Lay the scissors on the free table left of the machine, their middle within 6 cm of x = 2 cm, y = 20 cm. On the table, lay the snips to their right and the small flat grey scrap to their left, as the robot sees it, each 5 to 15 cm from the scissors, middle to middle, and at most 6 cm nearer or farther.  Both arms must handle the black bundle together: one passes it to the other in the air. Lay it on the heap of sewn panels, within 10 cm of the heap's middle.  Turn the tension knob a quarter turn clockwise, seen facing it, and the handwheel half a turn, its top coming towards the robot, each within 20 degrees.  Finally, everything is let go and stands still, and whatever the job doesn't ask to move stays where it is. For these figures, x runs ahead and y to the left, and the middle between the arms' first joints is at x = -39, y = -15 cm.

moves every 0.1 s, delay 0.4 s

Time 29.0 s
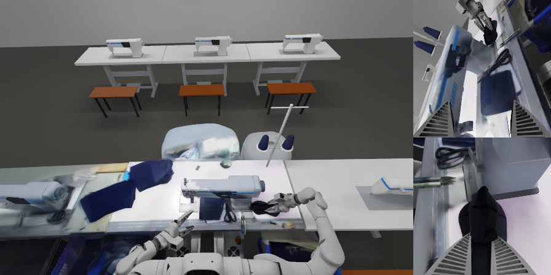C549 R591823367447584511520499598030e612737277 L471787340565544562499582443098e371716221

R503500491
hold
R498498501
R498498501
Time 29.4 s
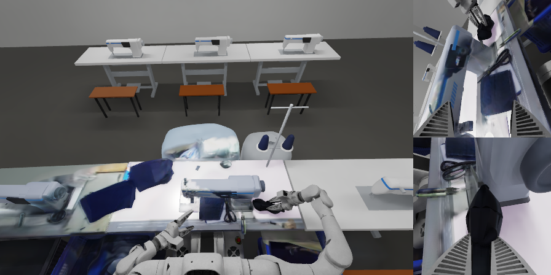C549 R592812366447584512520499598030e615729275 L471787340565544562499582443098e371716221

R498498501
R499499501
hold
hold
R498493491
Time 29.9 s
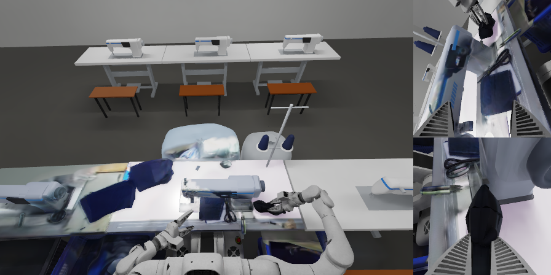C549 R592813364447584511520500598029e616727274 L471787340565544562499582443098e371716221

R498487481
R493496459497500500490
R488500448497500500490e497515453
R490502454e497510456
R482508463500500500490
R471505478505499499490
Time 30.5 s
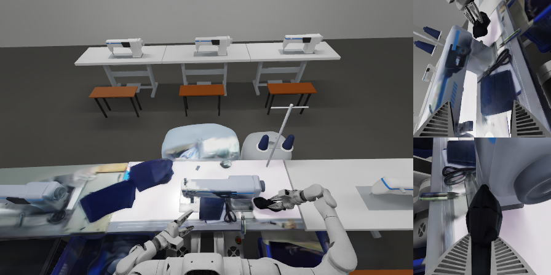C549 R591804365447583515519494598029e616726270 L471787340565544562499582443098e371716221

R472501487506499500476
R472502492506499500476e498496474
R469501498508499499476e498492475
R469505492506498499490
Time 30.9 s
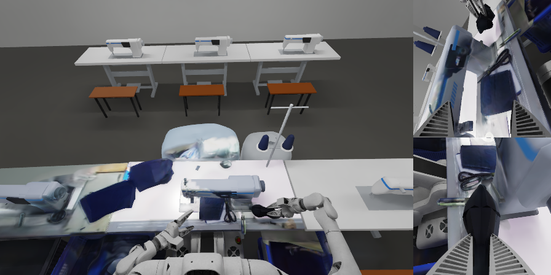C549 R584802353447583517518491598024e615730255 L471787340565544562499582443098e371716221

R471504494507499499490
R469501498509499499490
R472501498508499499490e496498482
R471502497508499500490e496497483
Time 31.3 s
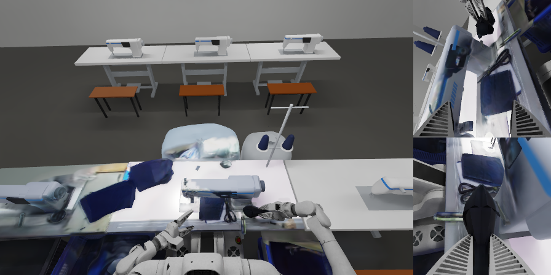C549 R571801352447581526515479597024e613730245 L471787340565544562499582443098e371716221

R469502497509498499490
R471501496507498499490
R470500497508498499490
R468501499509499499490
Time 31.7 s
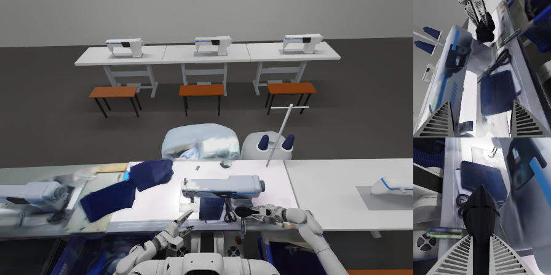C549 R558800352447577535513467593024e611731237 L471787340565544562499582443098e371716221

R471501498508499500490
R472501499508498500490
R468500499509498499490
R470499498508498499490
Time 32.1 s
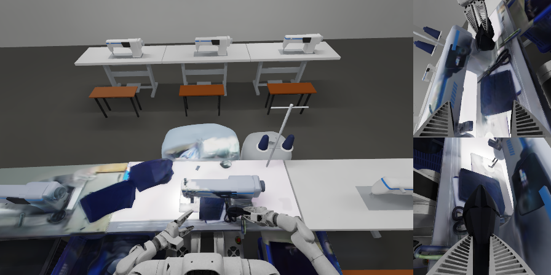C549 R545800352447572544510454588024e609731232 L471787340565544562499582443098e371716221

R470500499508499499490
R467500500509498499490
R471499499508498499490
R471499500509498499490 L505503505
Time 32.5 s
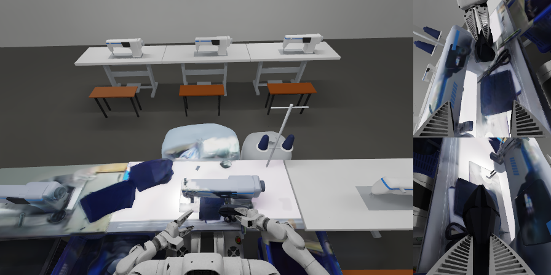C549 R532799352446566551508443582024e607732228 L471787340565544562499582443098e371716221

R467499500510498499490 L510506509
R471498501509498499490 L508506511
R471497503509498498490e504507516 L511508515501500500493
R469497503509498498490e504510520 L515511519501500500493
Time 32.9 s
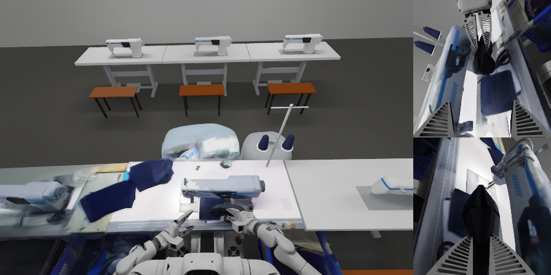C549 R520799352445560558505433574024e607732229 L471787340565544562499582442098e371717222

R473492507510498499490 L513508521
R482493508508499499490 L511506520502500501495
R488495506506499499490 L510506517501500501495
R492494506505500499490e492515497 L508505516
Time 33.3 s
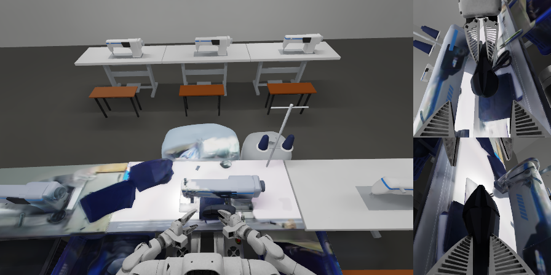C549 R506799351444554563503425566023e609733233 L477791343565544561500581441093e369723228

R493496505504500499490e489517491 L506503514
R495496506 L504502512
R498497504 L503503509
R501499503 L502503508
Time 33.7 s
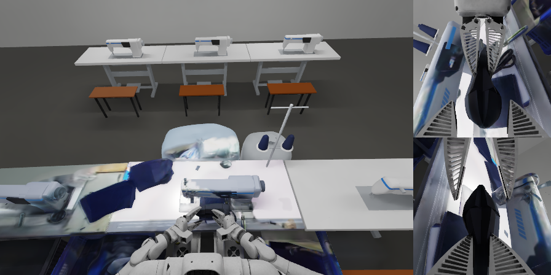C549 R498798352443548566501420560023e610736239 L482795349566544561500581441087e368731238

Re495505493 L502502507
Re494505492 L502502506
L502502506
L502503506
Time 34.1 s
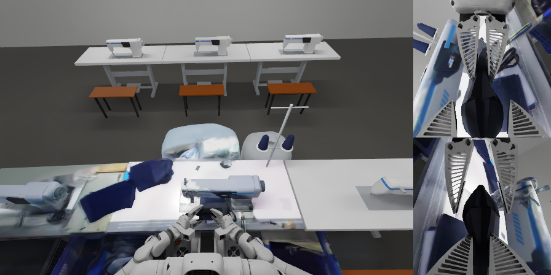C549 R496797353443547567501418557023e607740238 L484796352565544562500581442087e368734242

L500502505
L499501504501499501460
L499501502501499501460
L499499501501500500460
